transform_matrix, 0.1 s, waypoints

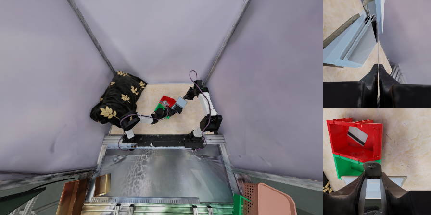R 363 -234 229, 52 26 -82, -36 -80 -48, 20. L 239 -137 173, 55 -83 -10, -41 -37 83, 1. Camera -165 -26 972, 49 3 -87, 0 -100 -4
right matrix: 0.777 -0.362 0.516 0.363 -0.543 -0.800 0.255 -0.234 0.320 -0.478 -0.818 0.229; gripper: 0.020
left matrix: 0.729 -0.413 0.546 0.239 0.414 -0.368 -0.832 -0.137 0.545 0.833 -0.097 0.173; gripper: 0.001

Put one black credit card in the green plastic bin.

right matrix: 0.777 -0.360 0.516 0.363 -0.540 -0.802 0.254 -0.235 0.323 -0.476 -0.818 0.229; gripper: 0.015
left matrix: 0.717 -0.424 0.554 0.233 0.434 -0.350 -0.830 -0.134 0.546 0.835 -0.067 0.184; gripper: 0.000
